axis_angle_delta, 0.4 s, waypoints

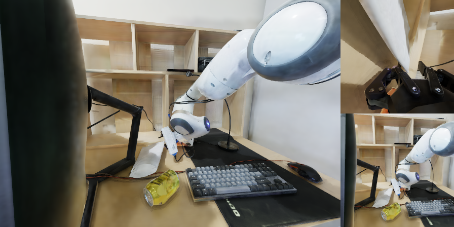R 825 326 45, 68 54 -50, 41 28 87, 50. Camera 128 383 340, 97 -16 -16, -16 -99 0

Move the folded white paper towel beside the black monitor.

position: -2.5 -2.1 0.3; rotation: 0.78 0.32 -0.54 3.5; gripper: 5.0
